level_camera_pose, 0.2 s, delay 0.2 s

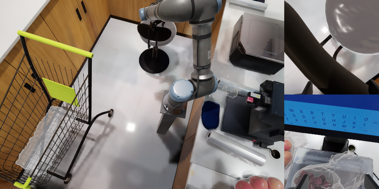R 413 637 -395, 47 88 -11, -22 0 -98, 87. L 126 1072 1037, 0 100 0, 84 0 54, 88. Camera 1048, 0 92 40, 100 0 0
R603659151547588489478500402087 L532768509500600500584500554088

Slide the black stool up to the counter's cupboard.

hold
